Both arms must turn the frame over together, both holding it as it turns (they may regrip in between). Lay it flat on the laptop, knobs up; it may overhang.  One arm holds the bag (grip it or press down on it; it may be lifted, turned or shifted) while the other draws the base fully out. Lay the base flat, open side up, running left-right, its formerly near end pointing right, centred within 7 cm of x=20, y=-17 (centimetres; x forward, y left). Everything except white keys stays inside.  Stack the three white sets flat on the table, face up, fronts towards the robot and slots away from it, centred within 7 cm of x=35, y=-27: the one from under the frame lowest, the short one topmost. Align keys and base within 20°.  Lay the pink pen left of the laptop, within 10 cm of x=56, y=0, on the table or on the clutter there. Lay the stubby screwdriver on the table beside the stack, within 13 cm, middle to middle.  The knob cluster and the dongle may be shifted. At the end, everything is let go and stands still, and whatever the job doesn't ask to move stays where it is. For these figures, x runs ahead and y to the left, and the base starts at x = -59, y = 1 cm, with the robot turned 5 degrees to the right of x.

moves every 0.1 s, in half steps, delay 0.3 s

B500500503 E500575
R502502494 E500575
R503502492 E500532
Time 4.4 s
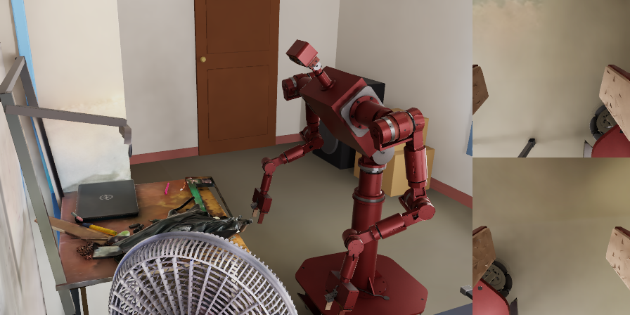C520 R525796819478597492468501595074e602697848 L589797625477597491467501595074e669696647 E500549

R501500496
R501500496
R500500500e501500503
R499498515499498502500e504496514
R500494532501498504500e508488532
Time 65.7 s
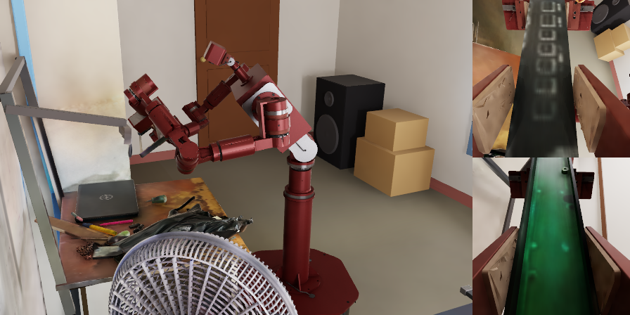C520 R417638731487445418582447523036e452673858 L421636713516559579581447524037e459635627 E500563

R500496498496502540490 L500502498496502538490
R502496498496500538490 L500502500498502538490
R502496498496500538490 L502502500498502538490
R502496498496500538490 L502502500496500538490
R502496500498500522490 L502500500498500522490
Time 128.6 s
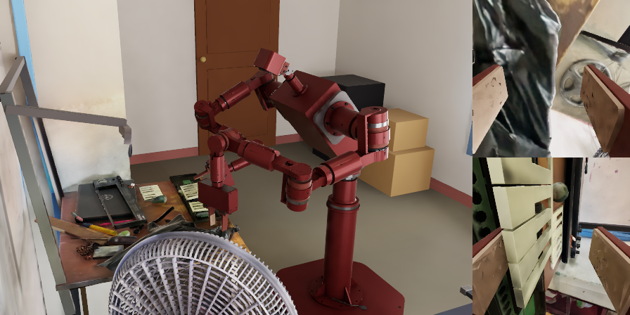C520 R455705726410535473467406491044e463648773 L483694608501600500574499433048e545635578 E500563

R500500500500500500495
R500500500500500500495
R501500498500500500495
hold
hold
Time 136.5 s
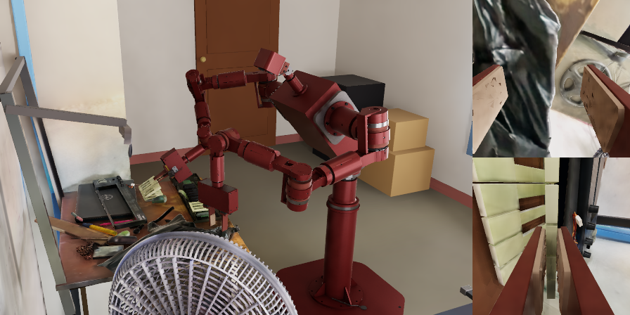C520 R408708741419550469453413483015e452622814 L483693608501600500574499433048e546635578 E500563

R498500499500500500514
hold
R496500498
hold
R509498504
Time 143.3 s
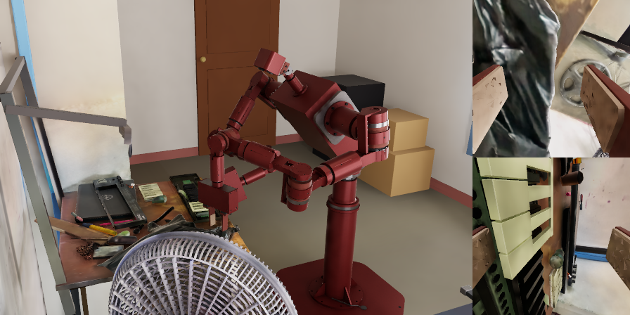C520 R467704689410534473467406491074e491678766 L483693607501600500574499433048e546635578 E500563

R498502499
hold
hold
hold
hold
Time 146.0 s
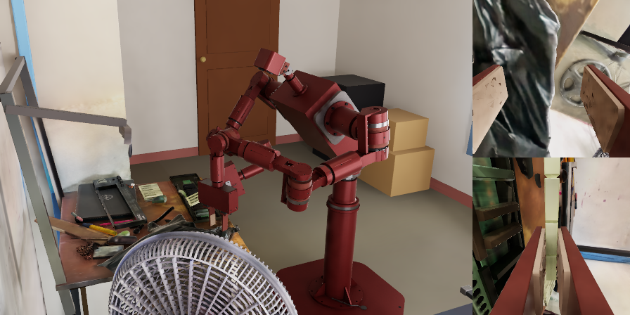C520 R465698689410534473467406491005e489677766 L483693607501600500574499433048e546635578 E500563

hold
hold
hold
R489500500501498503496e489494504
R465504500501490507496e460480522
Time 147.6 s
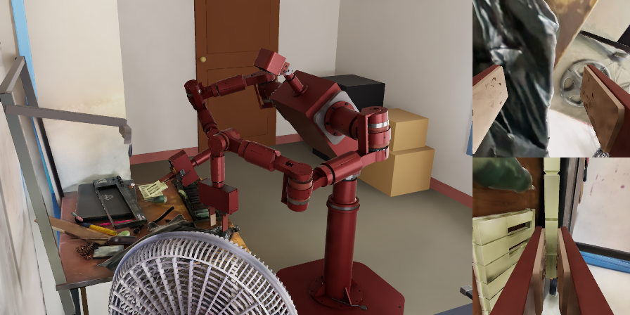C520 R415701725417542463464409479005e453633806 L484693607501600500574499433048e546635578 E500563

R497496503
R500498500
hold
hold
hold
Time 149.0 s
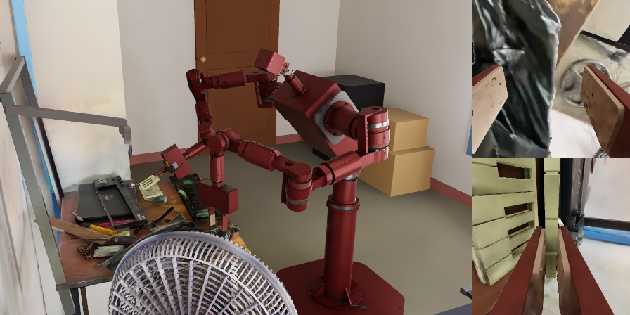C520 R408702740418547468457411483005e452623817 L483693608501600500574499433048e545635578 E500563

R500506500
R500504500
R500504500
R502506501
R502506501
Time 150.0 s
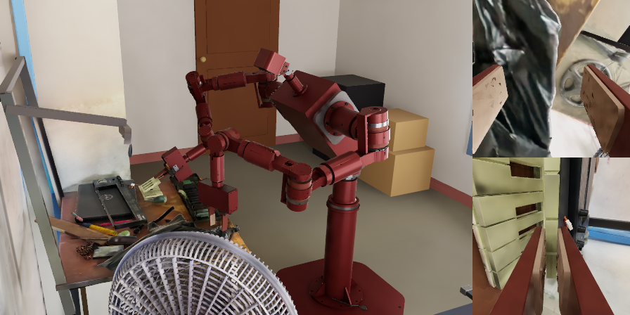C520 R408705740418547468457411483005e453625816 L483693608501600500574499433048e545635578 E500563

R500504500500502500496
hold
hold
hold
hold
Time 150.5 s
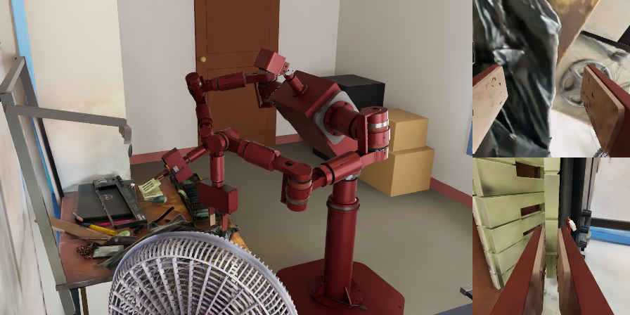C520 R408706740417547468457411483005e453626816 L483693608501600500574499433048e545635578 E500563

R501500498500500500540
R498500499500500500540
R498498499500500500540
R498498499500500500530
R499498497500500500514
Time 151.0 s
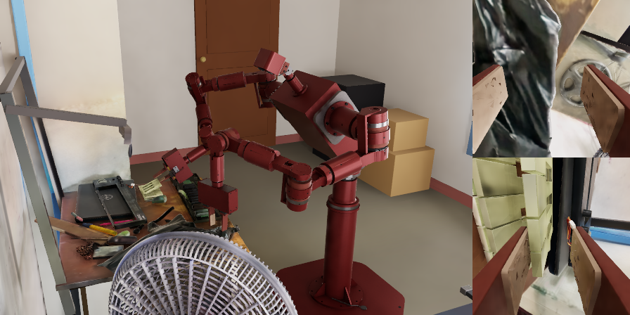C520 R408706740417546468457411483035e453626816 L483693608501600500574499433048e545635578 E500563

hold
R498498499
R496498498
R509498504
R523498508
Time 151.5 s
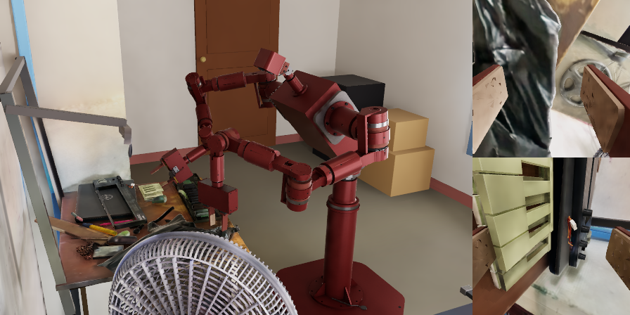C520 R408707740417547468456412483074e453626816 L483693608501600500574499433048e545635578 E500563

R519498506
R507486503
R506478502
R504478502
R502476501
R500472500
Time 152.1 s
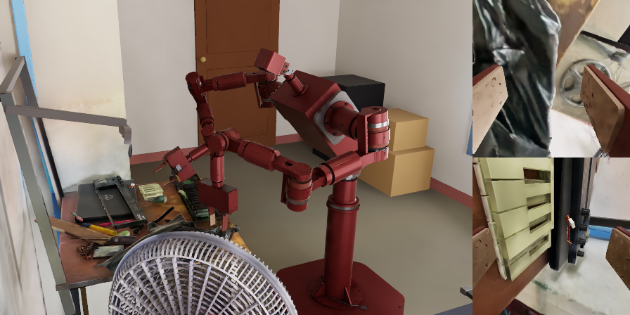C520 R411704741417547468456411484074e453625816 L483693608501600500574499433048e545635578 E500563

R498470499
R500470500
R500470500
R500478500
R498478499
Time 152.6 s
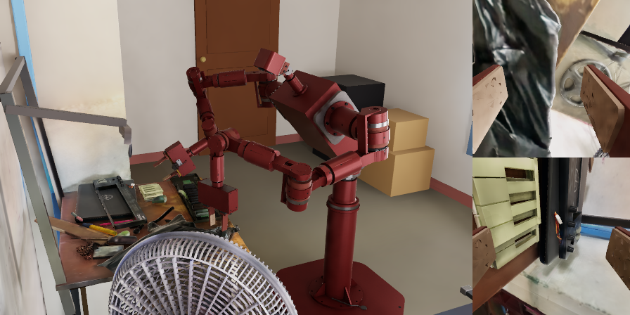C520 R412698741417547468456412483074e452621818 L483693608501600500574499433048e545635578 E500563

R498472499e499468497
R500470500e501464498
R501470498
R501470498
R500478500
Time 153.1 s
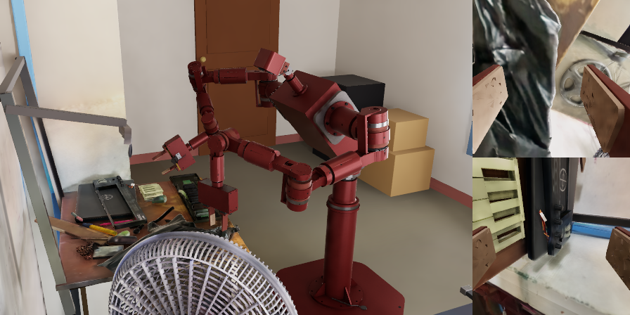C520 R412691741417546469457411484074e453615819 L483693608501600500574499433048e545635578 E500563

R500490500
hold
hold
hold
hold
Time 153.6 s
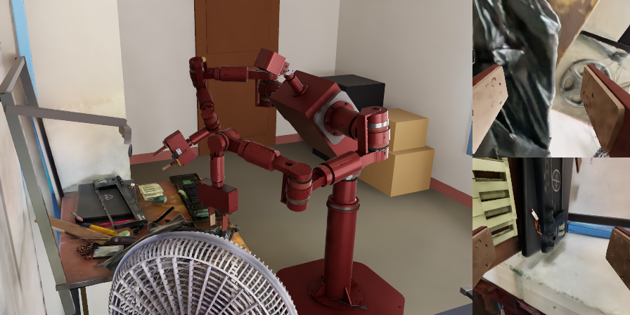C520 R412686741417547469456412483074e453611819 L483693608501600500574499433048e545635578 E500563

hold
hold
hold
hold
hold
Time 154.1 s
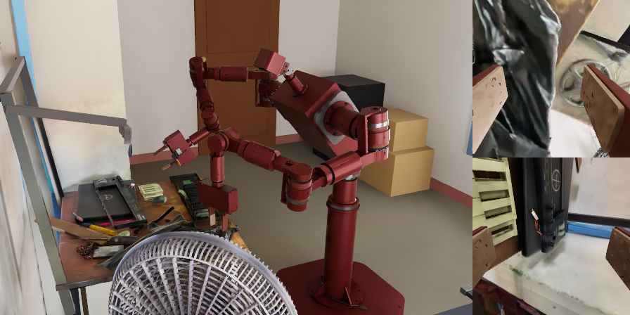C520 R412686741417547469456412483074e453610819 L483693608501600500574499433048e545635578 E500563

hold
hold
hold
hold
hold
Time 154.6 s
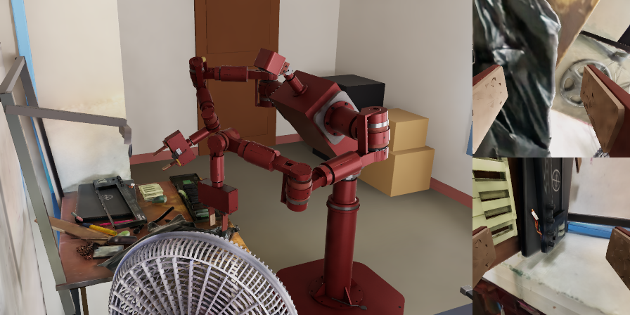C520 R412686741417547469456412483074e453610819 L483693608501600500574499433048e545635578 E500563

done
